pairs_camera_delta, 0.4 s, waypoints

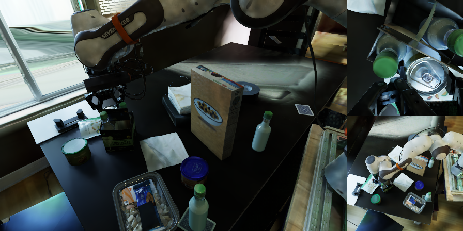R -244 -14 739, 3 81 59, -87 31 -38, 53. Camera 545, -4 -81 -59

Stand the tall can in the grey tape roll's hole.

position x=+0 y=-122 z=-92 rotation rx=-0.1 ry=+0.3 rz=-0.2 grip=-40
